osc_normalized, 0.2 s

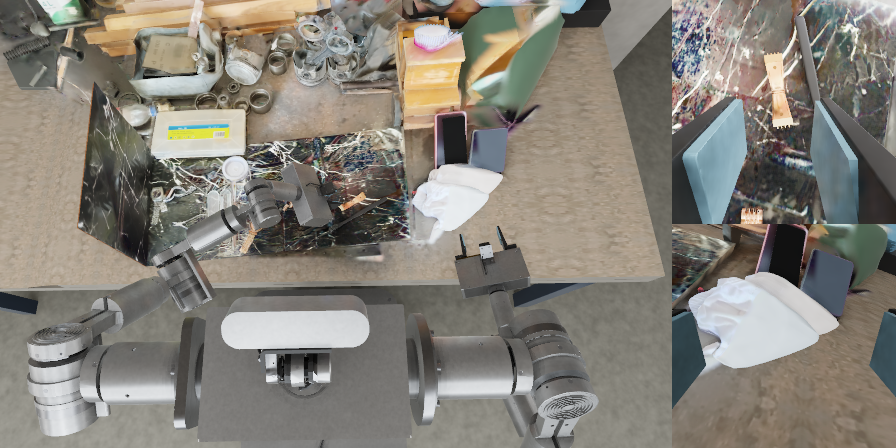R 312 -409 137, 93 1 -37, 13 -95 29, 82. L 435 -40 104, 22 -58 -79, -94 -33 -2, 31. Camera -8 -44 1207, 32 0 -95, -2 -100 0

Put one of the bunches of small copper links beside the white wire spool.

[0.000, 0.000, 0.000, 0.000, 0.000, 0.000, -1.00, 0.007, 0.011, -0.001, 0.004, 0.000, 0.002, 0.22]
